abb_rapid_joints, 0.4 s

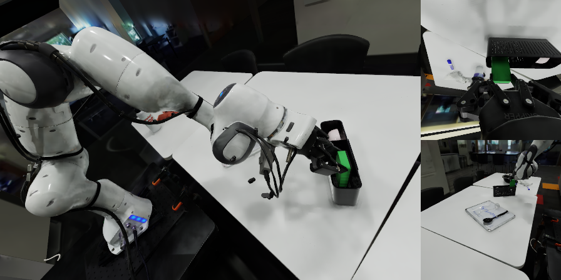R joints -21 38 -26 -114 -7 187 28, 521 -537 175, 32 -54 -78, 86 51 0, 52. Camera 217 -627 620, 29 72 -63, 65 -63 -42
MoveAbsJ [-21.0,38.5,-26.3,-114.5,-6.6,186.9,27.9], vmax, fine, tool0;
g_MoveTo 51.8;

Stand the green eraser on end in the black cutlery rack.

MoveAbsJ [-21.1,45.8,-26.5,-110.4,-5.4,190.2,30.7], vmax, fine, tool0;
g_MoveTo 12.0;
